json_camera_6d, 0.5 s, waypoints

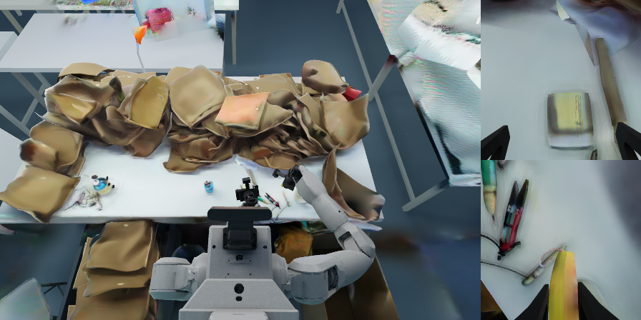R 266 147 1495, -14 39 91, 43 -80 41, 24. L 31 170 1535, -15 -30 94, 98 -18 10, 87. Camera 1497, 0 -50 -86
{"right": {"position": [0.266, 0.147, 1.495], "rotation": [-0.894, -0.445, 0.058, 0.427, -0.804, 0.412], "gripper": 0.024}, "left": {"position": [0.031, 0.170, 1.535], "rotation": [-0.141, -0.935, -0.325, 0.978, -0.183, 0.100], "gripper": 0.087}}

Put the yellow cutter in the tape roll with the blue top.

{"right": {"position": [0.387, 0.151, 1.475], "rotation": [-0.944, -0.057, 0.326, 0.218, -0.849, 0.482], "gripper": 0.021}, "left": {"position": [0.029, 0.169, 1.536], "rotation": [-0.142, -0.935, -0.325, 0.979, -0.181, 0.093], "gripper": 0.088}}
